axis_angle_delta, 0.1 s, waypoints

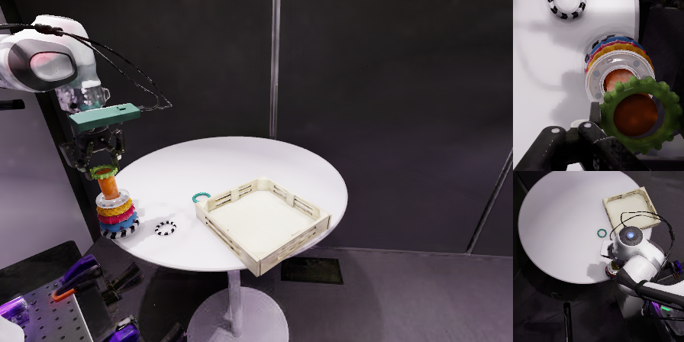R 311 225 196, -1 0 -100, -99 -16 1, 66. Camera 180 -485 528, 61 63 -48, 72 -69 0

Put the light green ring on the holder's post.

position: 0.4 0.1 -1.6; rotation: -0.60 -0.77 -0.21 0.9; gripper: 2.6
